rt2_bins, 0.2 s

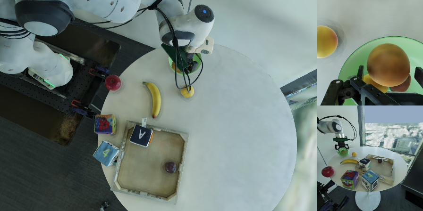R 547 256 53, -8 -11 -99, -84 55 1, 88. Camera 610 -154 977, -8 19 -98, 92 40 0

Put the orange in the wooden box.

0 128 127 128 128 128 128 1
